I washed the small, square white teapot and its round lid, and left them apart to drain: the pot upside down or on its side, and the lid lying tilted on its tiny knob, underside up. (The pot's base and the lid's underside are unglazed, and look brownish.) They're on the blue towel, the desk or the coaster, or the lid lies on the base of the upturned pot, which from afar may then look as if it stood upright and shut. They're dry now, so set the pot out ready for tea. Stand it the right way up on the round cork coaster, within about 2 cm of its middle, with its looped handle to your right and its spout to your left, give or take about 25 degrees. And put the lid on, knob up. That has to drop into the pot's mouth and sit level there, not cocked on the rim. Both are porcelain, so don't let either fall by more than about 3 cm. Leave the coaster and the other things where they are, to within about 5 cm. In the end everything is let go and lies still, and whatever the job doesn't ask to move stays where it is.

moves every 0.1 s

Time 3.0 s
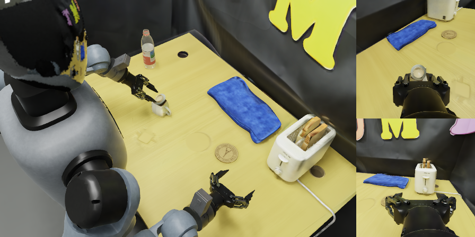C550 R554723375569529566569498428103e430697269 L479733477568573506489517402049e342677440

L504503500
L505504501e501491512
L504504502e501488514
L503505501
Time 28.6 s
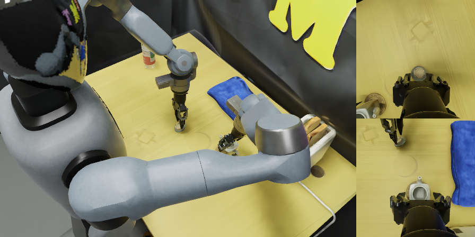C550 R549746421485596522581499558087e551620331 L502750451499599486468513594049e439612478

R502488497e498485499 L500510500500500500460e512496494
R503479495e497479496 L499503501501500500460
R504480498 L501499502501500500461
R500485496 L499500500500500500465
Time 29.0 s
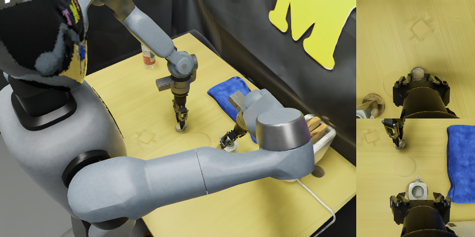C550 R550739421486596522582499558087e550615330 L502751451500599487468512594036e442611476

R499487494 L498501500500500500465e509490493
R501486496 L499501500500500500466e511488491
R500489497
R500491497e496486501
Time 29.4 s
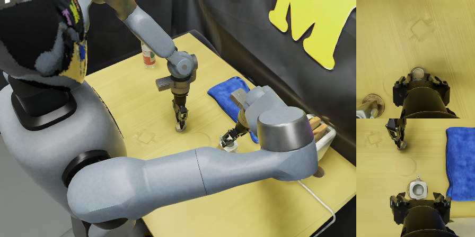C550 R551735419486596522582499558087e550612328 L502751451500599487468512594036e444608475

R499492497e496485503
R501493498 Le512488490
R500494498 Le514486488
R500494498
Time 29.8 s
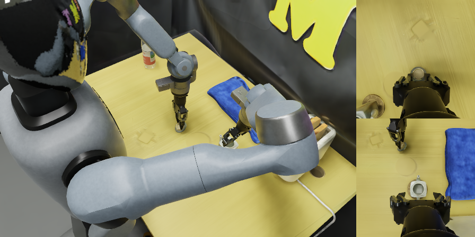C550 R551732419486597522582499558087e549608328 L502751451500599487468512594036e447606472

R499494498
R499496498
R498499498e498494502 Le507493494
R499500498e498495503 Le506494494
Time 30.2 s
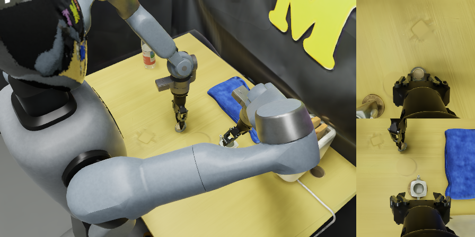C550 R551731418485596522582499558087e548607328 L502751451500599487468512594036e447605472

R499499500
hold
hold
hold
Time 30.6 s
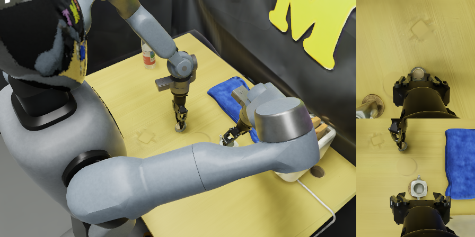C550 R551731418485597522582499558087e548606328 L502751451500599487468512594036e447604471

R495495499500505507500 L500487500499501499490
R490490498500510513500 L500475500499501497490
R493487497500512514500 L503466499497502491490
R492488498500511514500 L504465493495503486490
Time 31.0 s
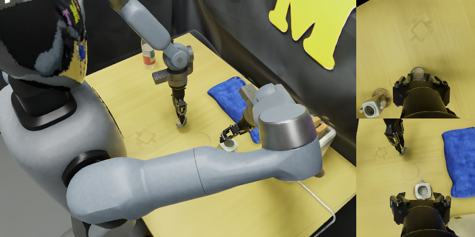C550 R547727417473593525587513547087e549607325 L503741451508598484471518594036e439599473

R495492499500507510500 L501476493495502489490e470484505
R495492498500508510494e500498496 L505479486495502489490e475489503
R490489498500511514494e500498493 L510477483494503485490
R492488495500512515494 L513475478492504482490
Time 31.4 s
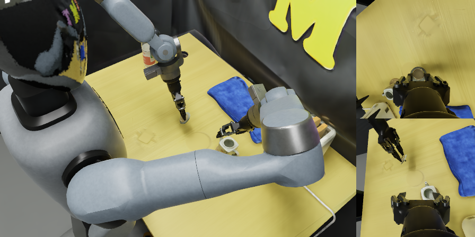C550 R543722417460587530589529535083e550608322 L507732446527593475480531593036e426596477

R493488495500512515500 L512479477493504482490
R491488496500512515500 L512482477493503483490
R490486498500512515500e500500491 L512484477492504483490
R489486498500512516495e500498492 L511487480492504482490
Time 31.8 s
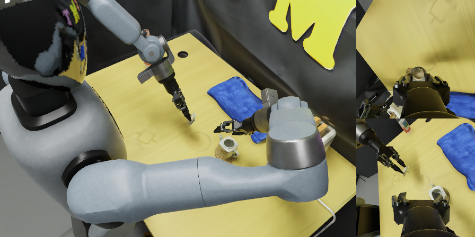C550 R539717417448577538586548520081e550610316 L513724438549580464495543590036e413600481

R490488496499511515495 L509489481492503483490
R490488495499512515500 L508490482493503483490
R489488495500512516500 L509490483493504482490
R489488497500512516500e499497491 L508492485492504483490e486529508
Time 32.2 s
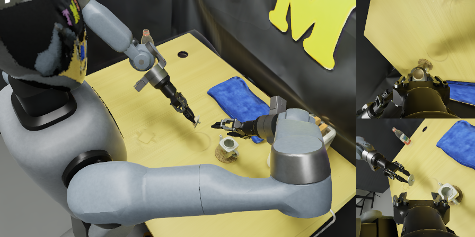C550 R535711416440564548575566506077e551611310 L517719431565560453512552585036e406609484

R489488497500512515500e498494494 L508493488493503483490e489530507
R489489495500511515500 L508493491493502483490
R490488496500511515500 L506494490493503483490
R494496496499507509500e499495498 L506495492493503483490
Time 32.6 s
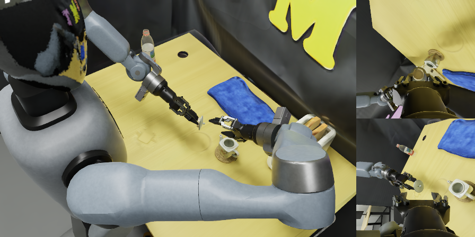C550 R531706415437551558560580496077e550611306 L520714426575537445530555578036e405621486

R497501497499502502500e498488509 L506496493493503483490
L505498493493503483490
L504499494494503484490
L502502498497502490490e500528500
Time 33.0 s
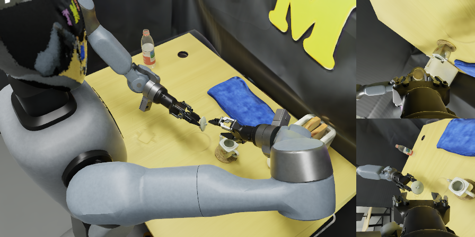C550 R530706415437551558560580494077e550608309 L522712422578513439547553571036e409632487

Re497489514 L504500499497502491490e496528499
Re497487517 L504497499496501489490
L503500497496501489490
L501502499498501494490
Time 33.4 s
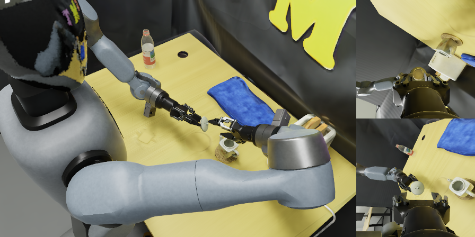C550 R530706415437551558559580495077e549605312 L523711421577499437555550567036e410643486

L502501499497502493490e495526496
Re497490515 L503497498496502489490e495536494
Re496488517 L502501499495501490490
L502502500498501495490
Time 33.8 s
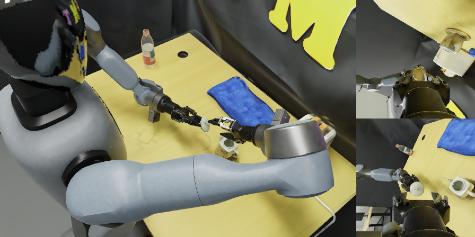C550 R530706415437551558559580495077e548603315 L524710419575486435563546563036e410653485

L502502501
Le496504499
Le496504499
hold
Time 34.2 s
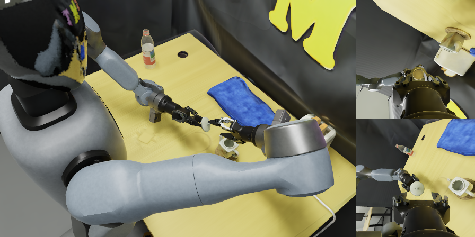C550 R530706415437551558559580494077e548602315 L524710419574485435564545562036e410654484

hold
hold
hold
hold
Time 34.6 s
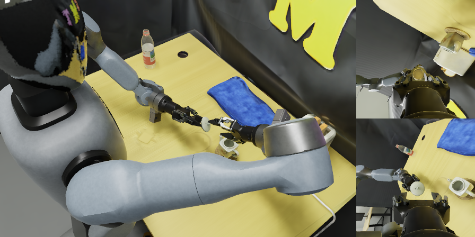C550 R530706415437551558559580494077e548602316 L524710420574485435564545562036e409654484

hold
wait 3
R494503506
R490506510
R488508510
